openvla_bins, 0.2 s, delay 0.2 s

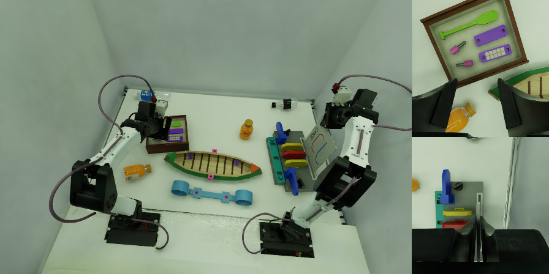R 496 -60 910, -3 -17 98, 100 0 3, 5. L -207 -18 971, 14 -10 98, 97 21 -12, 70. Camera 944, 2 -56 -83

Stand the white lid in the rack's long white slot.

128 129 129 128 128 128 0 139 125 137 116 145 175 144
